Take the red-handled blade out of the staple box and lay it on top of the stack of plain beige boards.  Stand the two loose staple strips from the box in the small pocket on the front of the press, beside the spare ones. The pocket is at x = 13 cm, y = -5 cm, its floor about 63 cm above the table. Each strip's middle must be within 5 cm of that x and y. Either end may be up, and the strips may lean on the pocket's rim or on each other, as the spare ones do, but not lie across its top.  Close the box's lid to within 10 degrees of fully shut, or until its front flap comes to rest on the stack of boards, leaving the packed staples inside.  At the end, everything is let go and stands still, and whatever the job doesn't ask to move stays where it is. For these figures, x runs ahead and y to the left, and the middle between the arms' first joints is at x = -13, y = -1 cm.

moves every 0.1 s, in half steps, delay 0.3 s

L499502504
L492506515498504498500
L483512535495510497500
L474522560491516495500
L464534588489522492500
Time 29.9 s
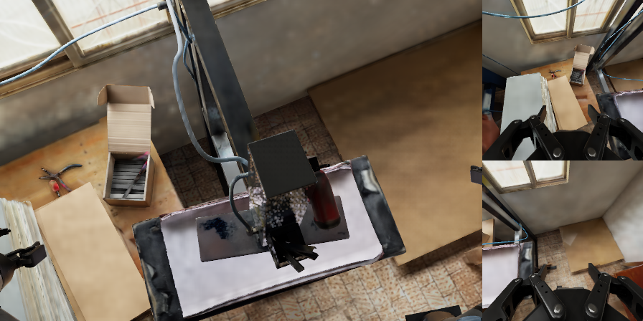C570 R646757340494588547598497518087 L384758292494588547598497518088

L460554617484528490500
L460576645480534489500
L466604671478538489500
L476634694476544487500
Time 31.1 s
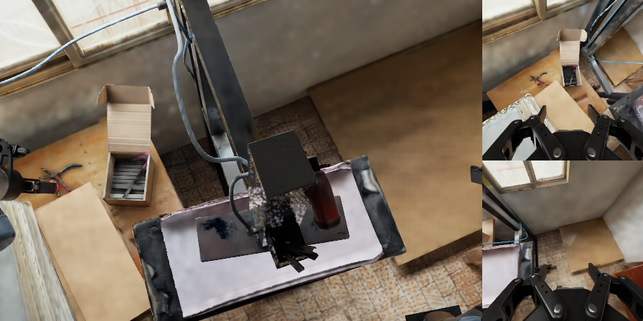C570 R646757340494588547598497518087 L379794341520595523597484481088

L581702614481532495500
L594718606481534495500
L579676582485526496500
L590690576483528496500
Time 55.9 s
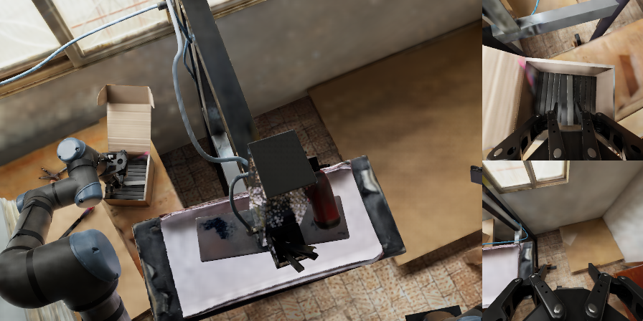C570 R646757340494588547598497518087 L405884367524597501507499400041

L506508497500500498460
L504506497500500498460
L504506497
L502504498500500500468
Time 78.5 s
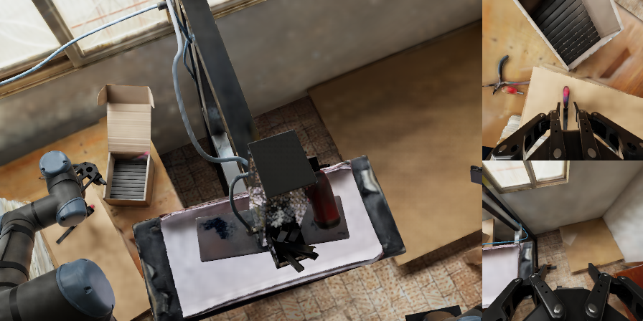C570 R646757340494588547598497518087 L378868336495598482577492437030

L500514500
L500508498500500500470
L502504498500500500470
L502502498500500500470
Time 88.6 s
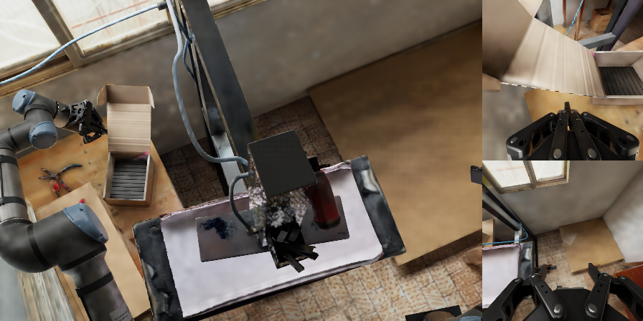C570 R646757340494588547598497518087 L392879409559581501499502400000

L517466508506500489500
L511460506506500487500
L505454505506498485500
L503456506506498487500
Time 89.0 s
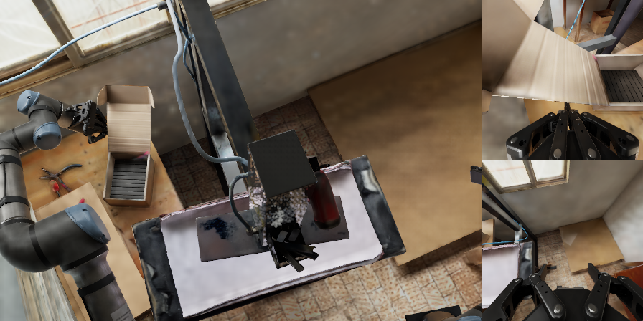C570 R646757340494588547598497518087 L395877409562578502499504400000

L503452504506498485500
L502450502506498485500
L502454500506498485500
L501452496504500485500
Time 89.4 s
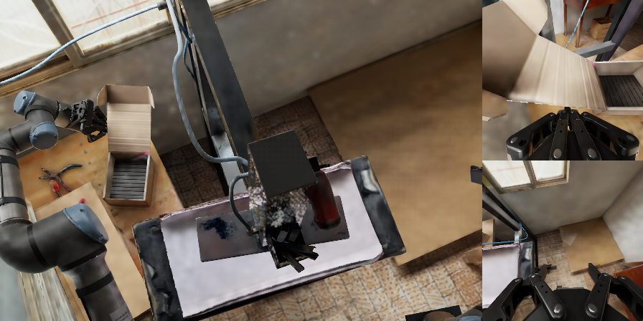C570 R646757340494588547598497518087 L396873410567574504500506400000

L503452492504500485500
L503456492504500485500
L502454488504500485500
L502454484504500485500
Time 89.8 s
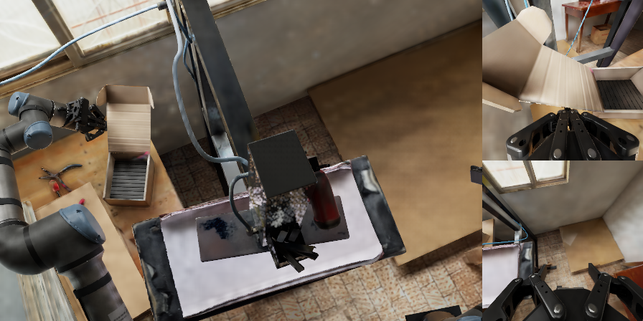C570 R646757340494588547598497518087 L396868409571570506500507400000

L502458484504500487500
L501456482502500486500
L503458477502500486500
L503462479500500488500
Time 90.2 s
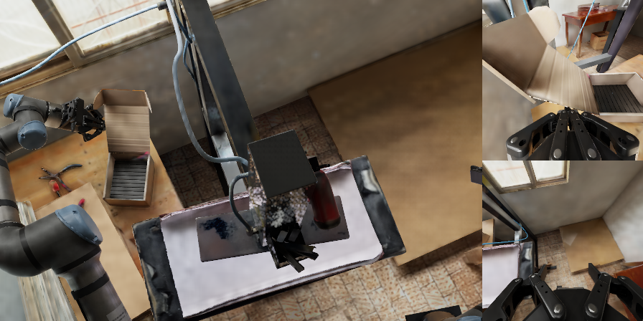C570 R646757340494588547598497518087 L396863407575565507501509400000

L502462473500500486500
L502462471498502486500
L502466473498502488500
L502468469496502488500
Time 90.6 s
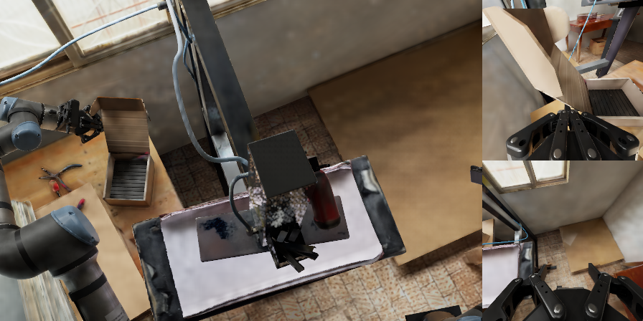C570 R646757340494588547598497518087 L396859404579561507501509400000

L501468465494502489500
L502472469494502489500
L501474465494504489500
L500476462494504489500
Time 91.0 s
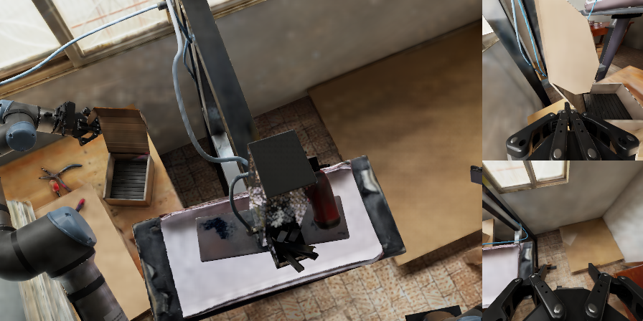C570 R646757340494588547598497518087 L396856400582557505501507400000

L499480466495504491500
L498482462493504493500
L498484460493504493500
L499486464493504495500
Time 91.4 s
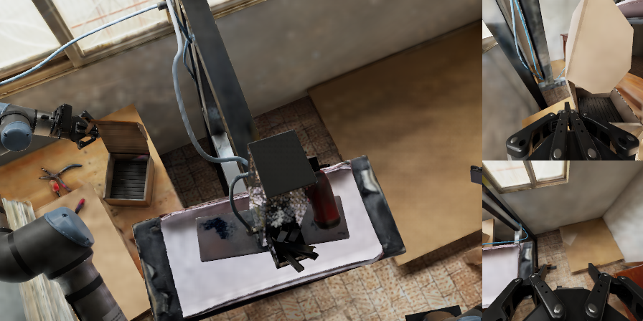C570 R646757340494588547598497518087 L397854397585553502500504400000

L498488460493506497500
L500492458496508499500
L498494462496508499500
L498496460496510503500
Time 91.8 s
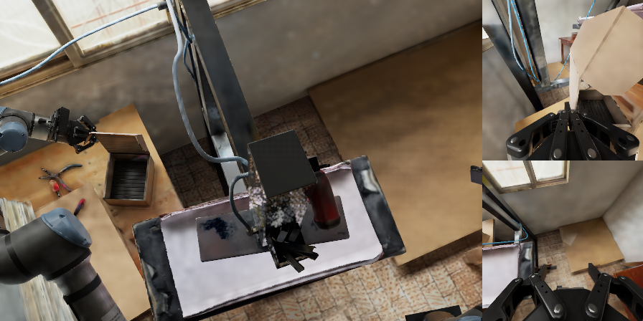C570 R646757340494588547598497518087 L396853391586551499498501400000

L498500458498510502500
L498500462499510504500
L498504460501512506500
L498506460501512508500
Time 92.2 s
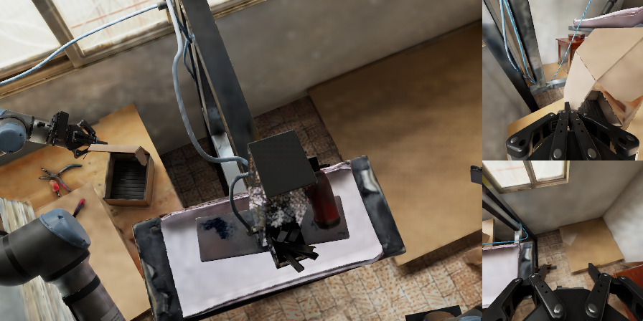C570 R646757340494588547598497518087 L396853386586551495494499400000

L499506464503512508500
L499512464503512510500
L499514464504514512500
L499514468502512512500
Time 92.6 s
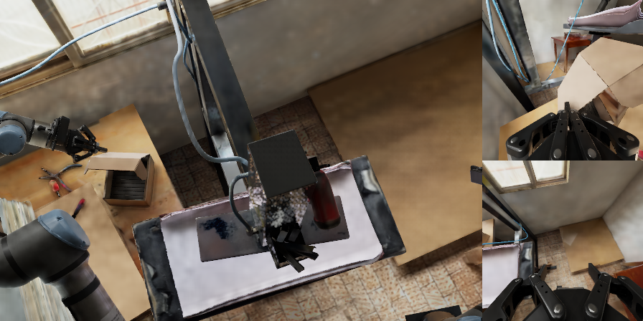C570 R646757340494588547598497518087 L396854382585553491490499401000

L499518468502514514500
L499522468502514516500
L500520472504514514500
L500524472504514516500
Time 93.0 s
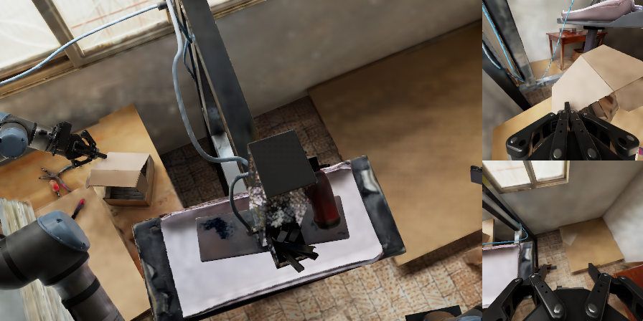C570 R646757340494588547598497518087 L396856377581557487484499401000

L500528472504516516500
L501526476504514514500
L501530478504516516500
L499532478504516516500
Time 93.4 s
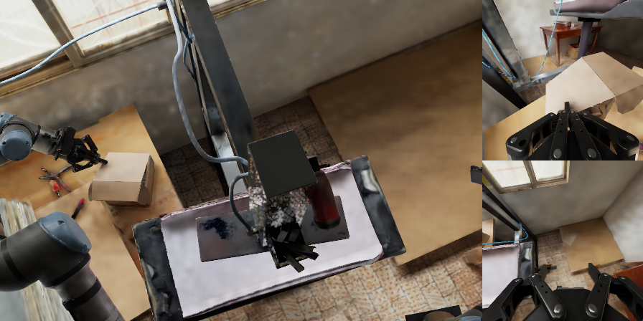C570 R646757340494588547598497518087 L396859374577561483479499402000

L499528482504516514500
L500524486504514512500
L501520490503512510500
L501518492503510510500
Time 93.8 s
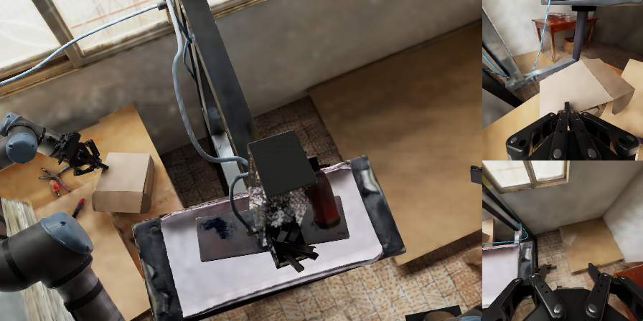C570 R646757340494588547598497518087 L396864371572566479472499404000

L501516494505510507500
L501510496503508506500
L502508498503506504500
L498492500
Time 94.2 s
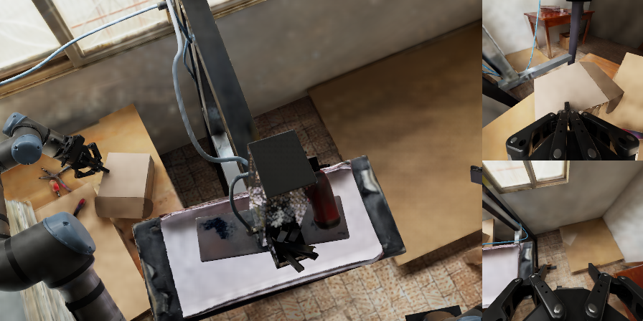C570 R646757340494588547598497518087 L396866369568569476468499405000

L496480501
L490470501500502502540
L486460502500500502540
L480456505502500502540
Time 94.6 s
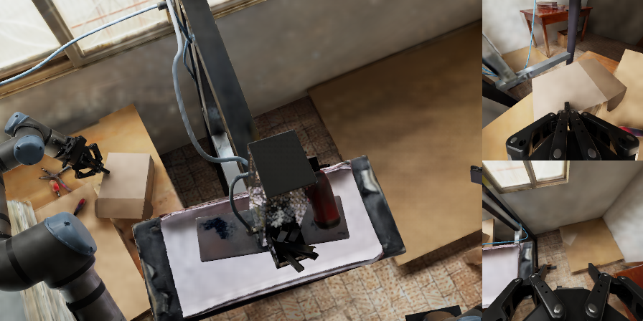C570 R646757340494588547598497518087 L396867369567570476466499406000

L476454503502500502540
L472456504502500502540
L472456504502500500540
L470456504500500500540
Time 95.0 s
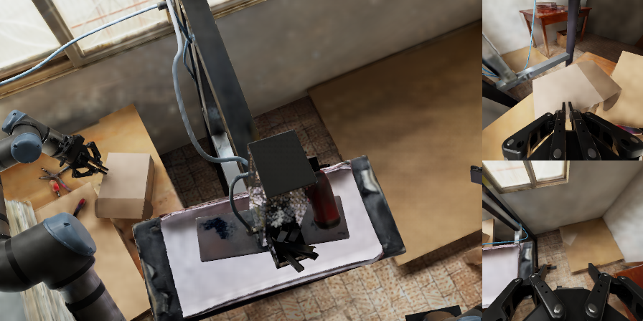C570 R646757340494588547598497518087 L394862369567570475466499406031

L470456504500500500540
L476464503500500502540
L484474502502500502530
L490482501502500502517
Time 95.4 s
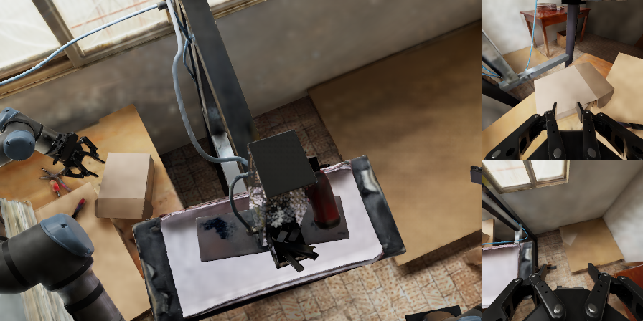C570 R646757340494588547598497518087 L391858369567570475466499406057

L494488503502500502509
L496492503502500500505
L498494502
L498494502
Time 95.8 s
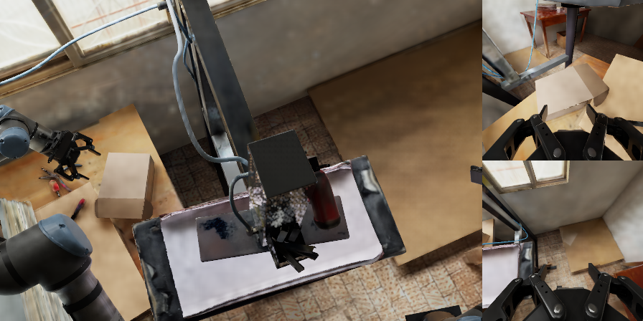C570 R646757340494588547598497518087 L389856369567570476466499406087

L498496502
L500496502
hold
hold
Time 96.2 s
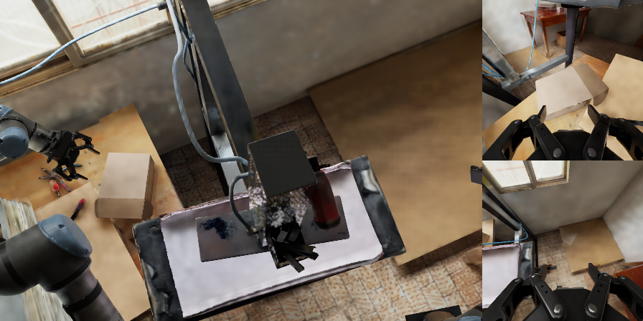C570 R646757340494588547598497518087 L389855369567570476466500406088

hold
hold
hold
hold
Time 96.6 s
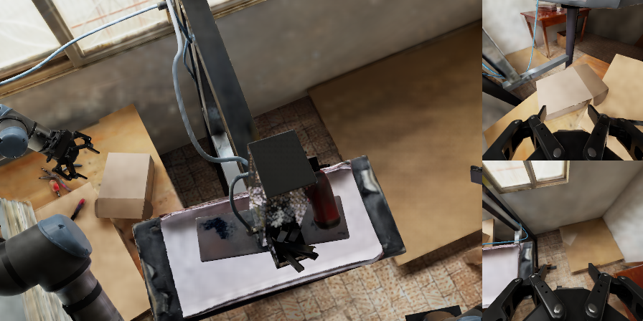C570 R646757340494588547598497518087 L389855369567570476466500406088

hold
hold
hold
hold
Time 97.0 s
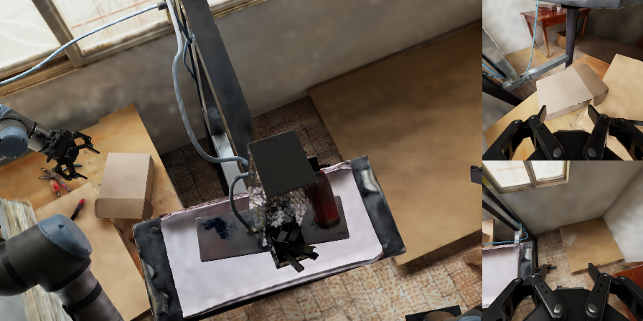C570 R646757340494588547598497518087 L389855369567570476466500406088

hold
hold
hold
hold
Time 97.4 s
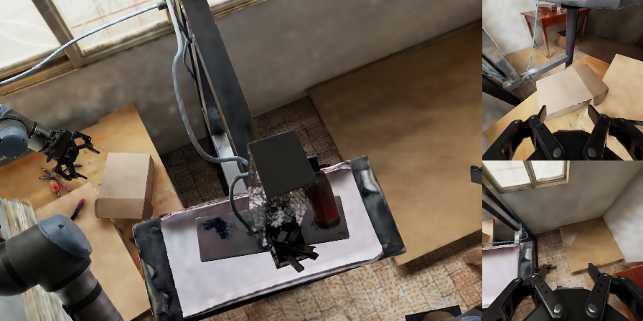C570 R646757340494588547598497518087 L389855369567570476466500406088

hold
hold
hold
hold
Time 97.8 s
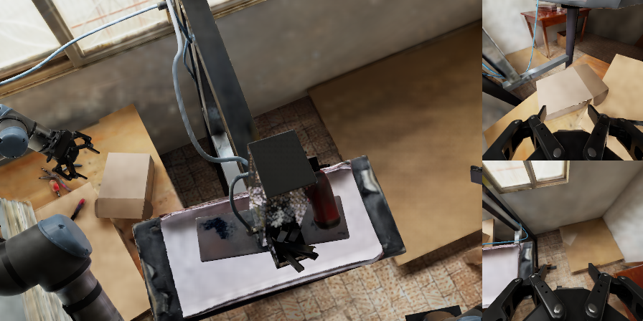C570 R646757340494588547598497518087 L389855369567570476466500406088

done
